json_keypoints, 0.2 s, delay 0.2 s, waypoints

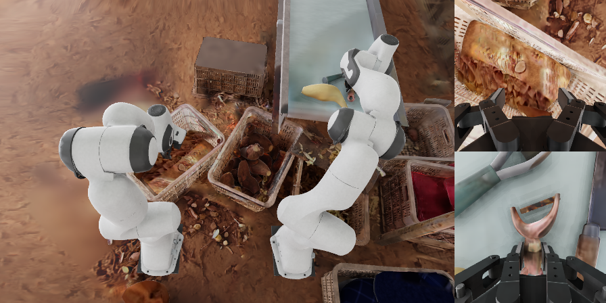R 691 -605 531, 10 -2 -100, -17 -99 0, 23. L 400 277 400, -1 0 -100, -96 27 0, 70. Camera -183 8 1537, 46 0 -89, 2 -100 1
{"right": {"points": [679.2, -603.0, 650.4, 694.6, -584.0, 531.0, 687.2, -626.4, 531.0]}, "left": {"points": [400.3, 276.9, 519.9, 356.4, 288.9, 400.1, 443.0, 264.3, 399.7]}}

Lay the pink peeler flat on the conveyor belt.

{"right": {"points": [679.9, -606.4, 647.6, 693.7, -599.4, 528.2, 689.7, -619.2, 528.3]}, "left": {"points": [400.0, 275.9, 520.6, 355.7, 289.3, 401.0, 442.4, 264.3, 400.2]}}
